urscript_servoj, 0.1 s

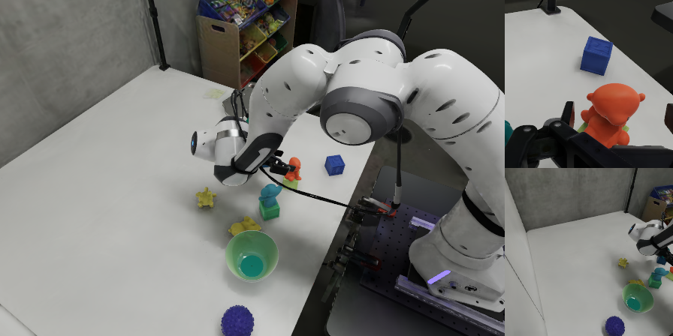R joints 11 56 -12 -91 -30 97 -39, 485 -156 131, -61 -62 -49, -76 63 16, 87. Camera 257 523 892, 32 -58 -75, -88 -47 0
servoj([0.1908, 0.9710, -0.2106, -1.5869, -0.5161, 1.6883, -0.6720])
rq_move(1)

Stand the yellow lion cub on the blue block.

servoj([0.2234, 0.9014, -0.1885, -1.5130, -0.4385, 1.5771, -0.6669])
rq_move(0)
